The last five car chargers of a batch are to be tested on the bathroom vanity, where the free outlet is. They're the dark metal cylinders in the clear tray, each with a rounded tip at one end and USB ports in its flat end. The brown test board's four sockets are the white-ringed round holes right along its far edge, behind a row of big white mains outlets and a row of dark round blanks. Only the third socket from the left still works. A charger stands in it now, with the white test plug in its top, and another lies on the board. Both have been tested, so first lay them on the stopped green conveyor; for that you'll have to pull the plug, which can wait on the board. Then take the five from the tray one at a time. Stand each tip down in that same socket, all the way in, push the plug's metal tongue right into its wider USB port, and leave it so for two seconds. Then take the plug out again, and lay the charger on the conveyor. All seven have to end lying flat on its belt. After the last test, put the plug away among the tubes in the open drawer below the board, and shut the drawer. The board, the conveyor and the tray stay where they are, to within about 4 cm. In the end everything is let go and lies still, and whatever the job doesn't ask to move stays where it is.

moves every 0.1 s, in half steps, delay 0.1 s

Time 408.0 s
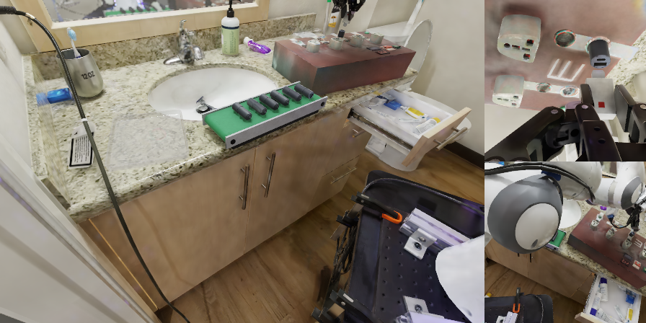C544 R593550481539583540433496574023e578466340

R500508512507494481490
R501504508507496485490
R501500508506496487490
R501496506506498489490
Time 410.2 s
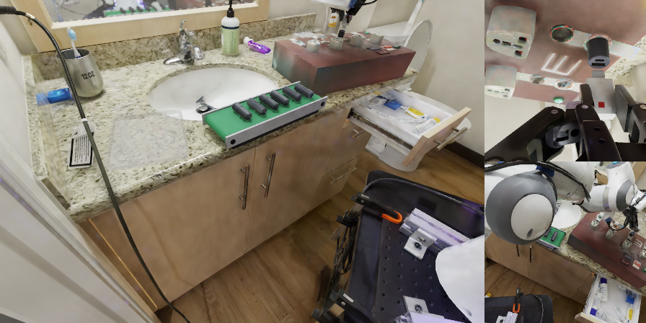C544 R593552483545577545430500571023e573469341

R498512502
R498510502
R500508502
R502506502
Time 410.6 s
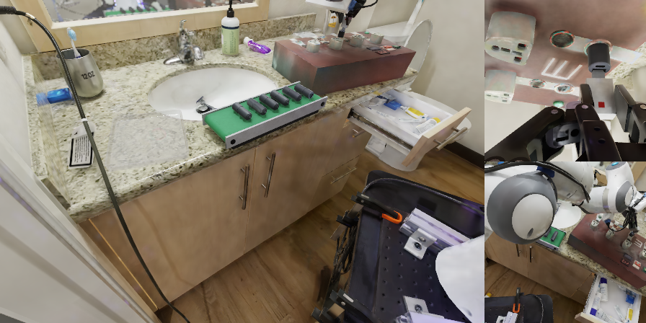C544 R593554483546577545430500571023e573470341

R499502504
R497502504
R496500501
R496500499
R498502498
R500502498
hold
R500500500
R500504500
R500508502
R500514502
R500518502
R500514502
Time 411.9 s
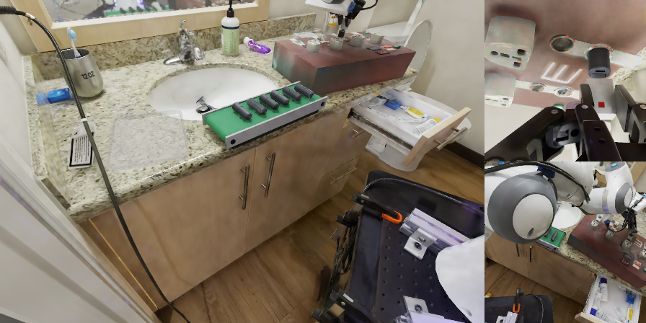C544 R593555483546577545430500571023e573470341

R500510502
R500504502
R500504500
R500504500
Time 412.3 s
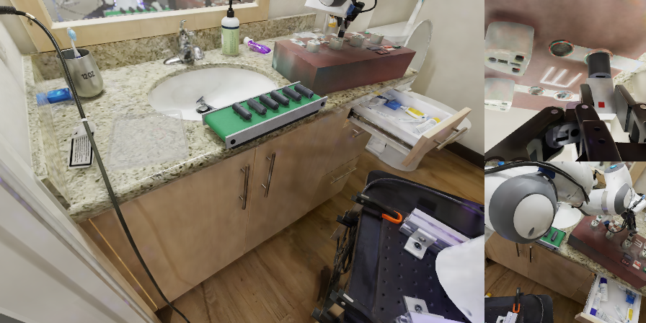C544 R593556483546577545430500571023e573471342

R500504500
R500504500
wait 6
R500504502500502500514
R500504502500502500512
R500504502500500500512
R500500502500500500506
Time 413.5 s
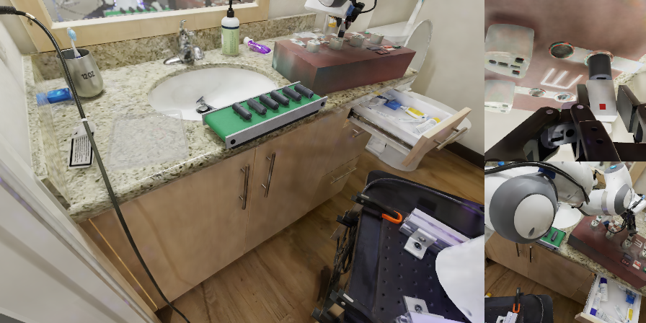C544 R593557483546577545430500571032e573471342

R499492504
R497486504
R497486504
R498488502
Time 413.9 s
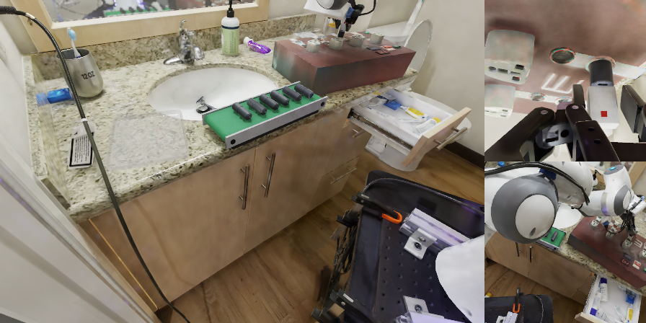C544 R593558483546577545430500571035e573471342

R500492500
R502494498
R503496496
R501498496
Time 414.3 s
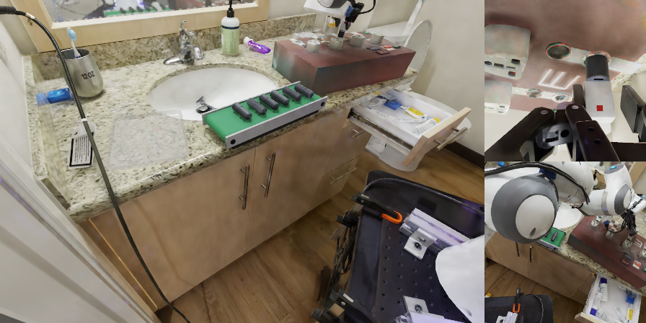C544 R593556484546577545430499571035e573471342

R501498496
R501498496
R501500496
R501500496
R501502496
R501502496
R501502496
R501502496
R501502496
R501502496
R501500496
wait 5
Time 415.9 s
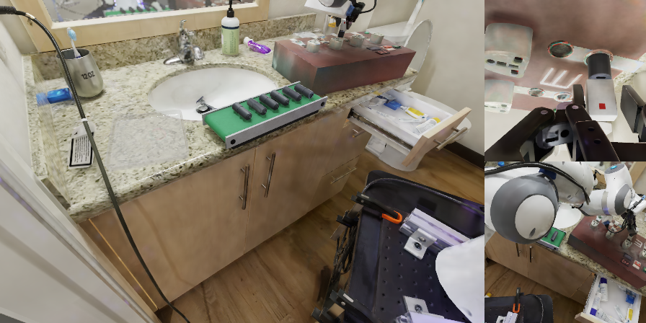C544 R593557483546577545430500571035e573471342

hold
hold
hold
hold
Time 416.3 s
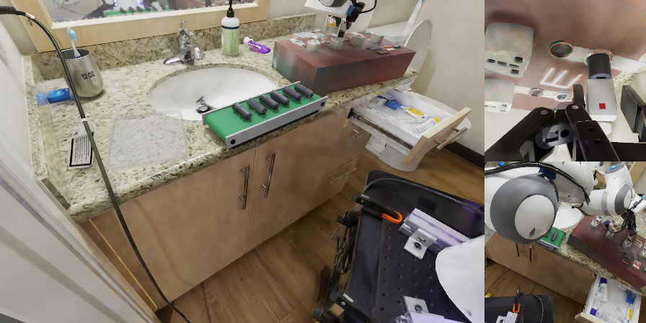C544 R593557483545577545430500571035e573471342

hold
hold
hold
hold
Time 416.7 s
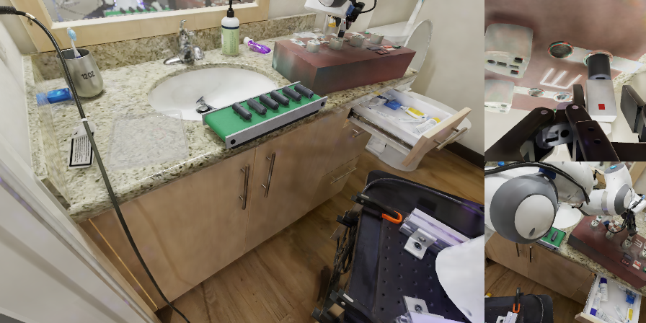C544 R593557483546577545430500571035e573471342

hold
hold
hold
hold
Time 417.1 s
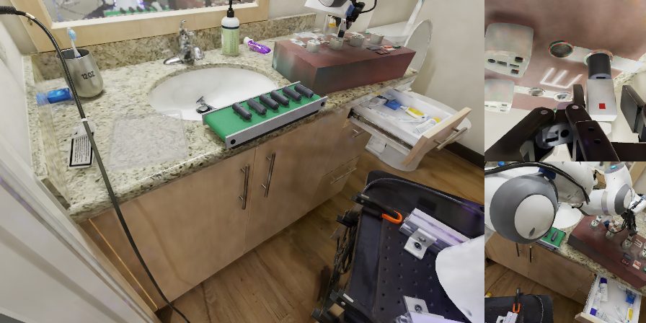C544 R593556483546577545430500571035e573471342

hold
hold
hold
R500500500500500500465
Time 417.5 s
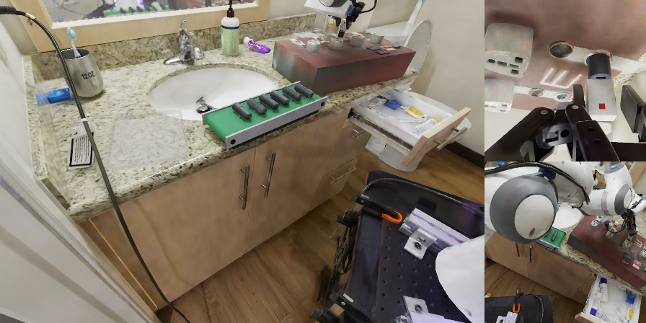C544 R593556483546577545430500571035e573471342

R500500500500500500465
R500500500500500500467
R500500500500500500476
R500500500498500500477
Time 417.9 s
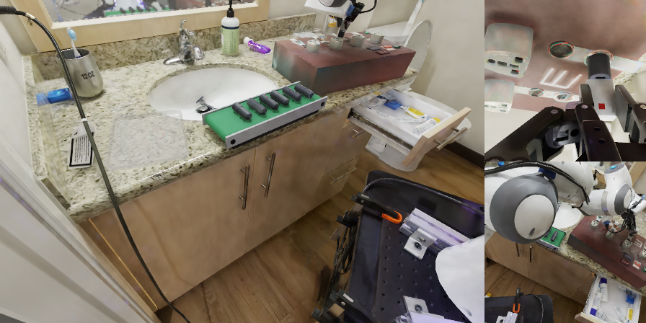C544 R593556483546577545430500571023e573471342

R500500500498500500477
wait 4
R500492502
R500484502
R500474502
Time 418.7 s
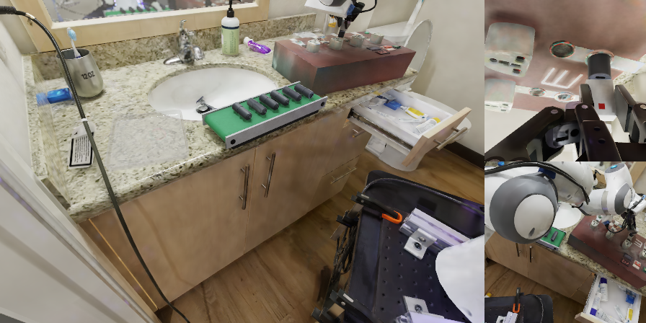C544 R593556483546577544430500571023e573470342

R498466502
R504454499499502504490
R511444496496504510490
R529442486492508515490
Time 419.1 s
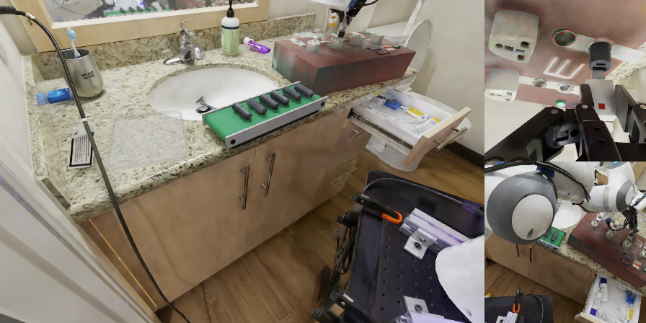C544 R593552482545578543430501572023e574469341

R544442479489510520490
R559456473488512524490
R568468468487512528490
R573482463487512528490
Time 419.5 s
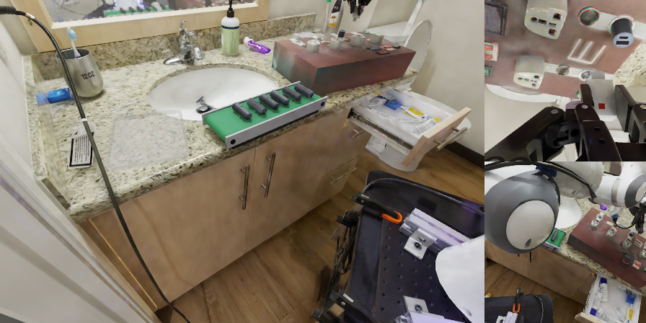C544 R600544478540584535435499576023e579464339

R573492459487512528490
R572502457487512528490
R570506455485512528490
R570508455486512526490
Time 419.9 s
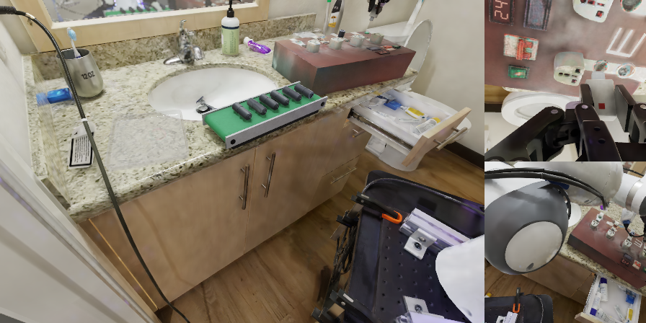C544 R612543472530592526441497580023e587460338

R570508455488514526490
R572510457488514526490
R574510457488514526490
R576512458488514526490
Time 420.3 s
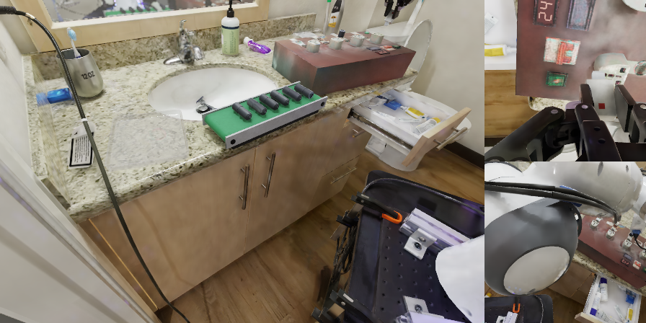C544 R622544465519597516446497584023e594458337

R577512460488516526490
R577514462488516524490
R579514464488516524490
R580514466488516524490
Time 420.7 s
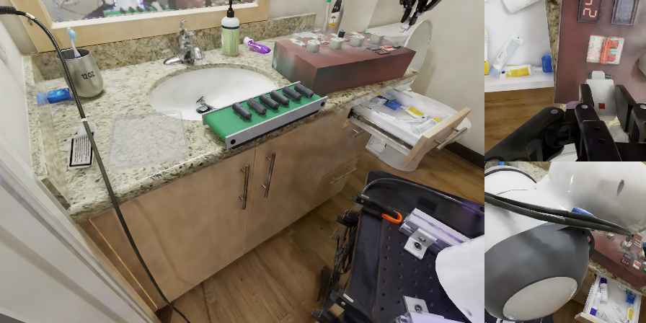C544 R633547456505600507453497588023e600457337

R582516471488516524490
R563512486492514515490
R562516492492512513490
R557522497492512511490
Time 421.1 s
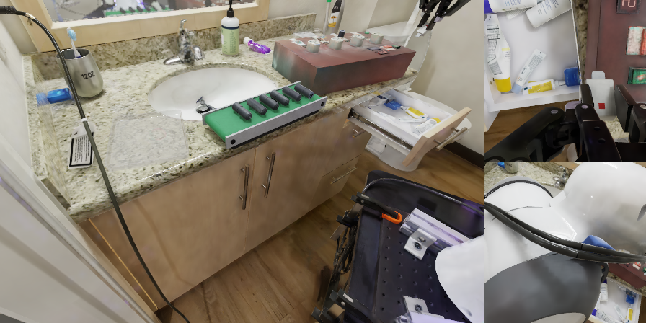C544 R642547449492600500458497591023e606457338

R557526499492512511490
R552524504493512505490
R550522506493510503490
R545522507495510503490
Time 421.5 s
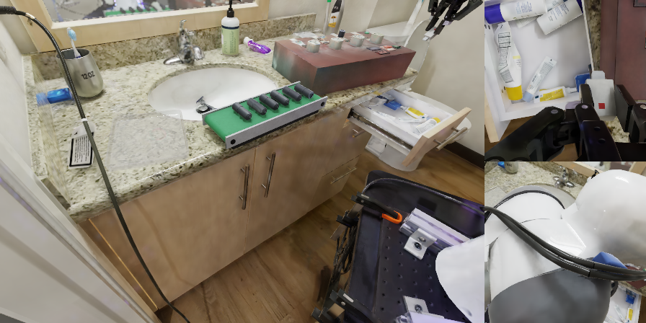C544 R646549446485599496461498592023e610459340

R543520509495510503490
R543520507496510501490
R545520507496510501490
R543520507496508501490
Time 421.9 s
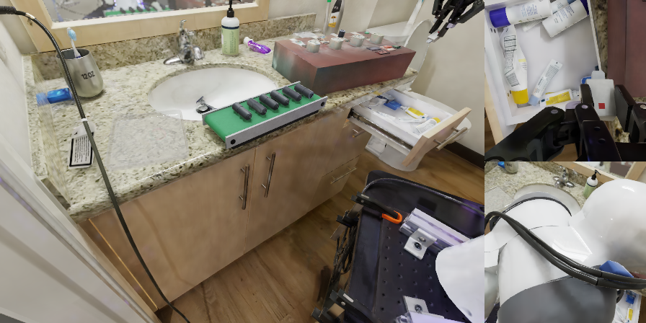C544 R649550444482598494463499593023e612460341

R543520509496508501490
R541520509496508501490
R537518512498508500490
R532516513498508498490
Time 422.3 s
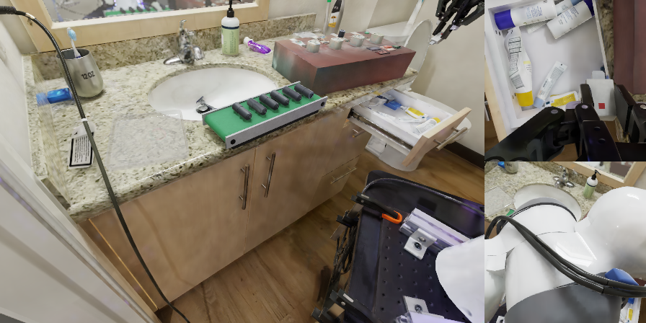C544 R651551443479597493464499593023e613462342

R530516515499506496490
R528514515499506496490
R528514515499506496490
R528514513499506496490
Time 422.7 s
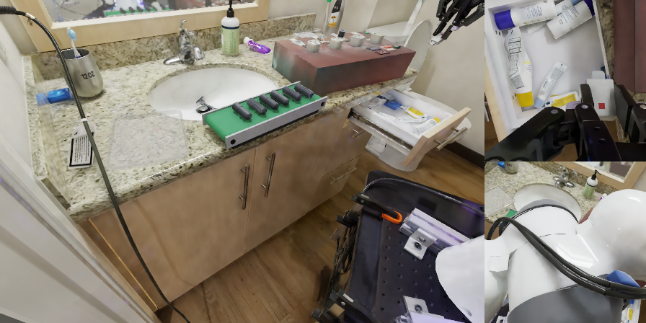C544 R651551443478597493464499593023e614462343

R525514510499506496490
R517510509499506496490
R509504506498506498490
R501500504
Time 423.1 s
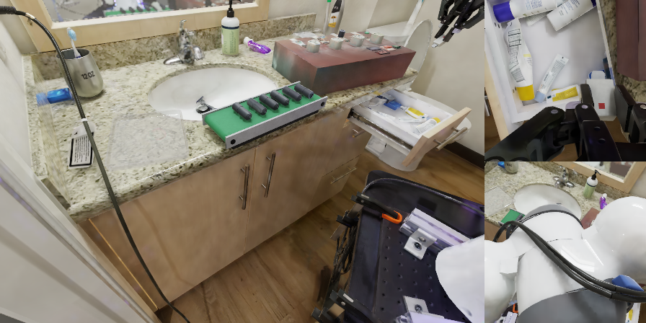C544 R655553445479598493466500594023e615464344

R500496502
R498496498
R499496496
R499498494
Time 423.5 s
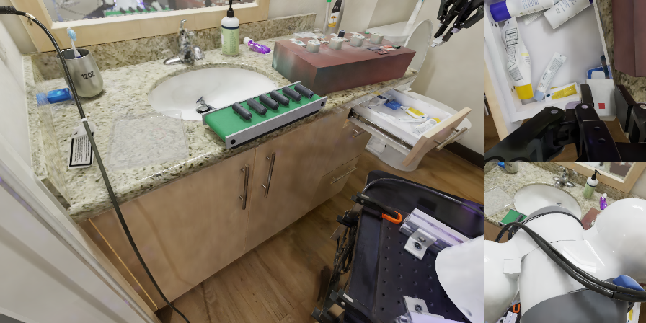C544 R655553446480598493467500595023e615465345

R499500494
R501500496
R501498496
R501498496
R501498496
R492488489501510506490
R482476483502524512490
R472500475503532521490
R461526467504538527490
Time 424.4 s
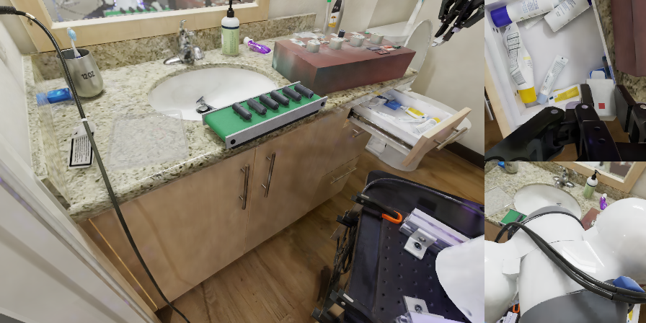C544 R654552445478597493473500596023e616464344

R461556467504540527490
R464576472506542527490
R469586479508542526490
R472588483508544524490
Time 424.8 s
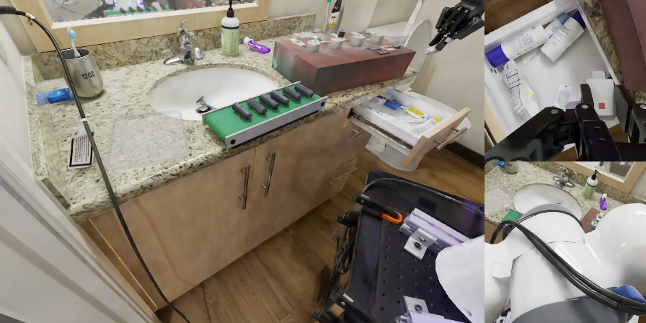C544 R650560441464593498491499600023e616462342

R478586486508544524490
R481584491507544521490
R487584494507544521490
R492588497507544521490
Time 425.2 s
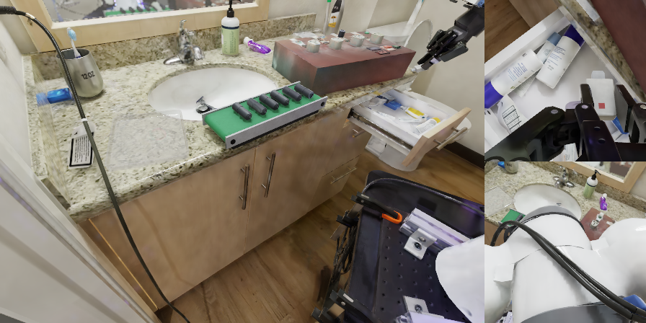C544 R646573438453588507511498599023e618463342

R496594499505544521490
R502596502505544519490
R506596503503540517490
R508594503504538515490
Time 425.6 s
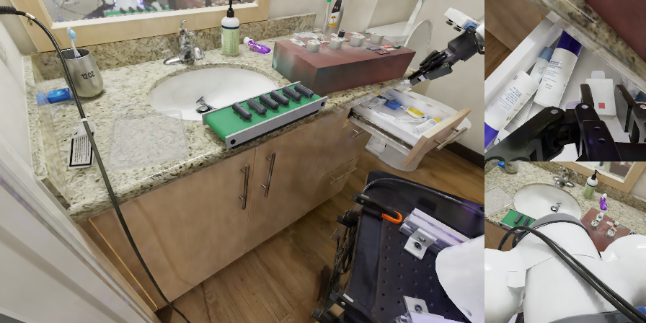C544 R644585437445582518531500595023e620466345

R512586504505526507490
R514578504506516501490
R513572506505510497490
R513568506505506497490
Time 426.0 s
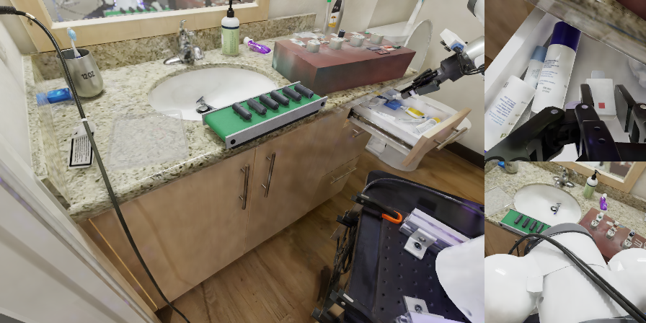C544 R643597437442578523541503591023e622471348

R515564508505504495490
R518560511507504495490
R520556511507504495490
R522552512507504495490
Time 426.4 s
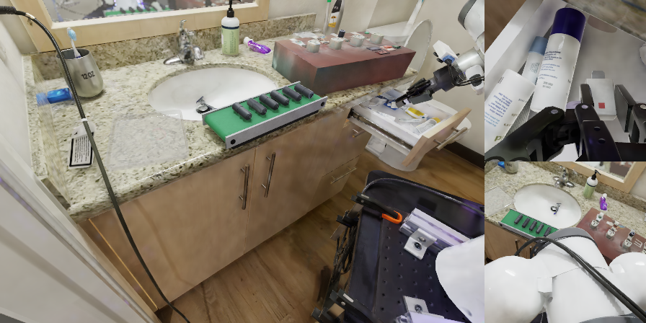C544 R642605436442578523542504591023e623475351

R522540512507504495490
R522536512507504495490
R520532511507504493490
R520532511505504493490
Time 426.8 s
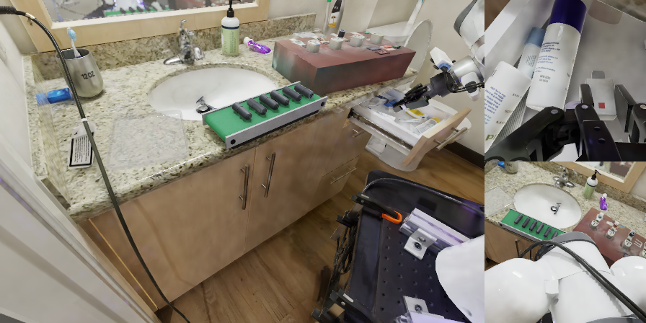C544 R642609436442578524542504591023e624477352

R520534511505504493490
R520534511505504495490
R521536509505504495490
R521532509507504495490
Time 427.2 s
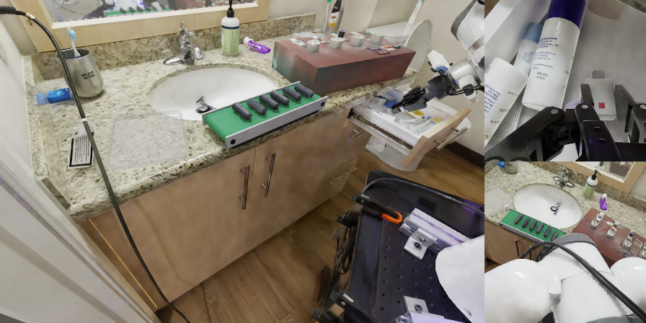C544 R642611437442578524542504591023e624479353

R521526509507504495490
R521520509507504495490
R521516509505504493490
R519514509505504493490
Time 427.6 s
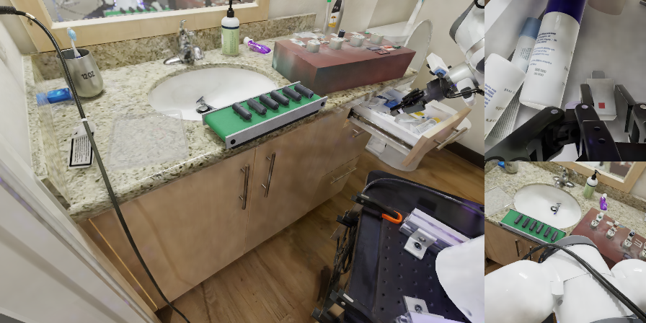C544 R642613437442578524542504591023e625480354

R519514507505504493490
R515514505505502495490
R510512502
R504506501
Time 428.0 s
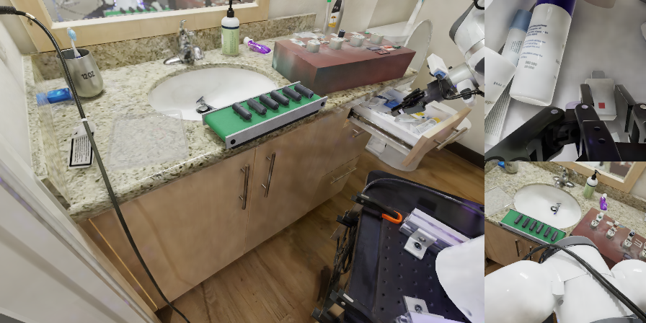C544 R644615438444579526543501590023e625481354

R502502500
hold
hold
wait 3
R500498500500500502514
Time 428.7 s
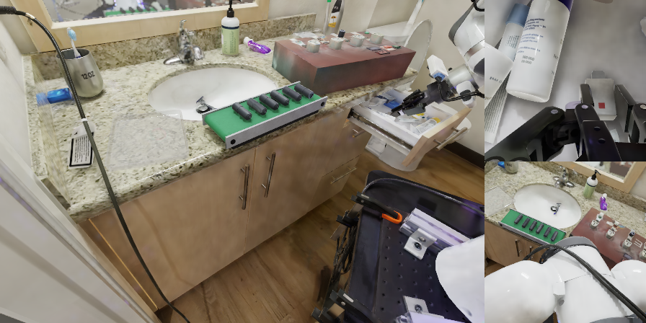C544 R645615438445579527543500590023e625481354

R500498500500500502513
R498498500500500502513
R498498498500500502507
hold
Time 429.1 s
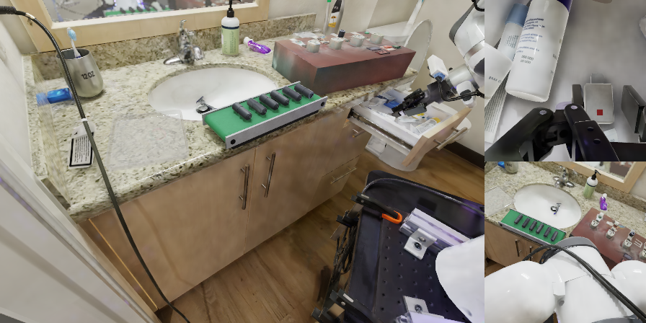C544 R645615438445579527543500590037e625481354

hold
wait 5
R498474498
R498452498
R500416498
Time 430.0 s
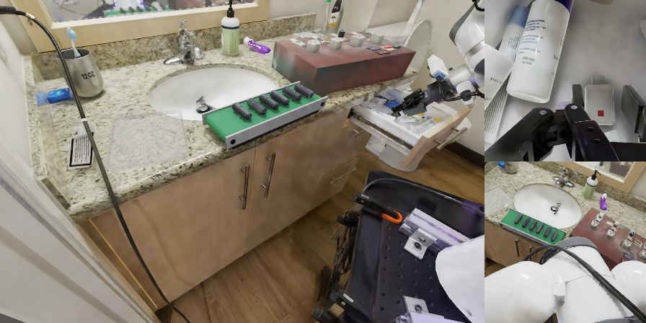C544 R645615438444578527543500590036e625481354

R501386494498502500500
R510366475496510499500
R515358458494516499500
R518376436494518499500
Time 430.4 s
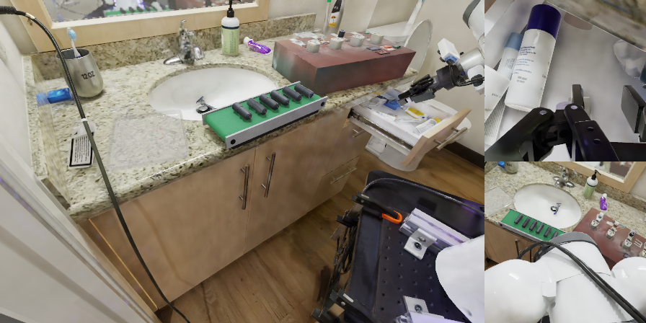C544 R647601441444577530545498589036e625474350

R521398422494518499500
R525426411494518499500
R529444405494518501500
R534460402494518501500
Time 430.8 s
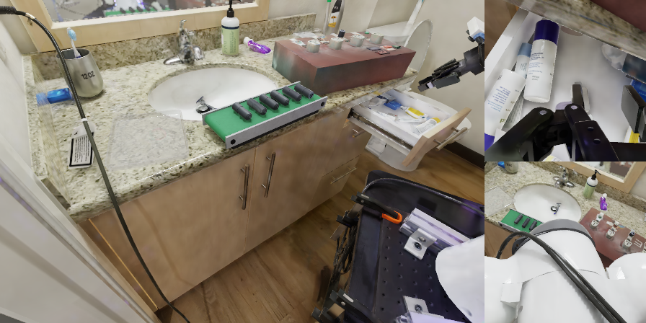C544 R653586434447577536553498585036e624463341

R538468403494518499500
R542476405496516499500
R546482406496516499500
R548492406498516498500
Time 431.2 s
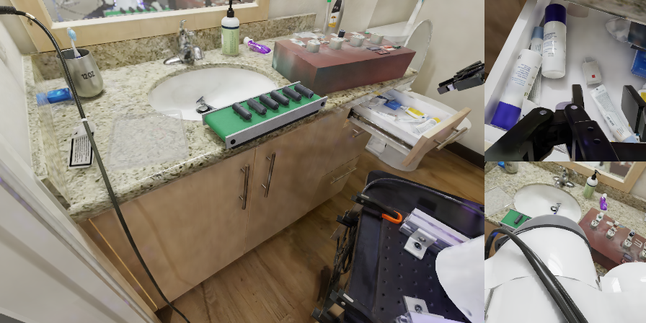C544 R660582422449576539561500579036e624457334

R550500407498516498500
R547512410500516498500
R546520416500516498500
R545530424502516498500
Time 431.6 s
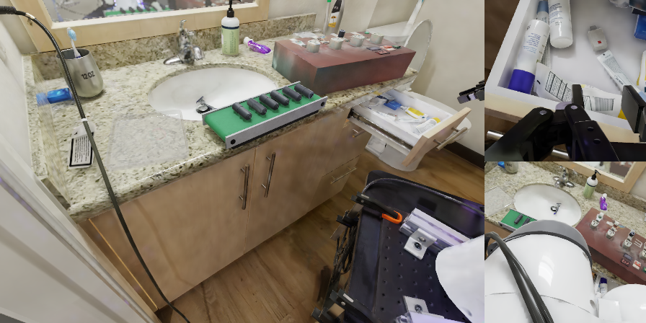C544 R668584409451576543567501574036e627454330

R544538430503518496500
R542552438503518496500
R542566442501518496500
R538582451499518496500
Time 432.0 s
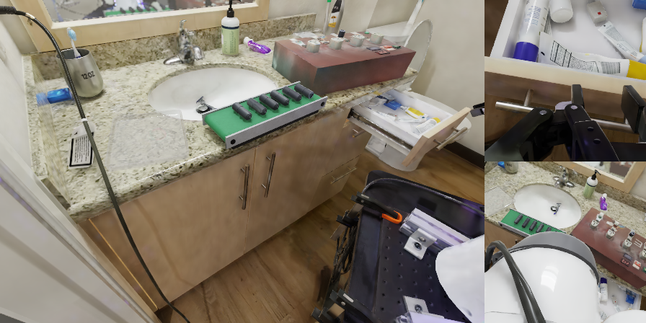C544 R674589400454574548573501568036e630455329

R535592459497518495500
R527600472497518495500
R519606481497516493500
R513602492497514493500
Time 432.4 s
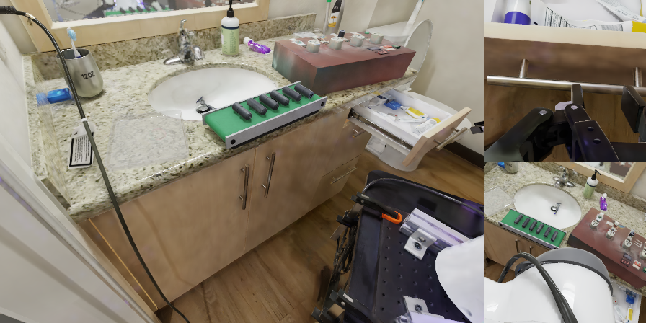C544 R678600394458573553579501561036e634460333

R510596500495512493500
R509580509495508493500
R508566515495504493500
R505550521497502493500
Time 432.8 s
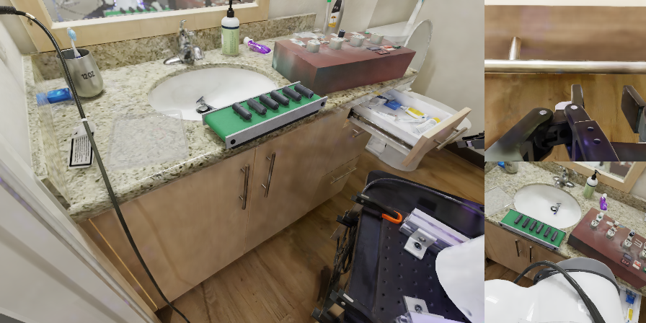C544 R676613394461573555582502557036e637467338

R504538525497500493500
R502526527497500493500
R499518528495502493500
R495514530495502491500
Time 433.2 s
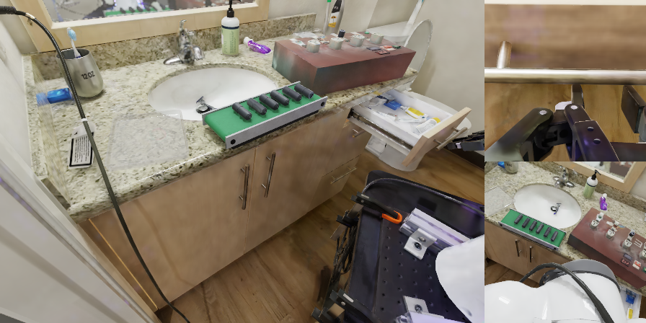C544 R674617398460573556582502557036e637470341

R491512531495502493500
R484510538495502493500
R478510547495502493500
R471510556493502495500
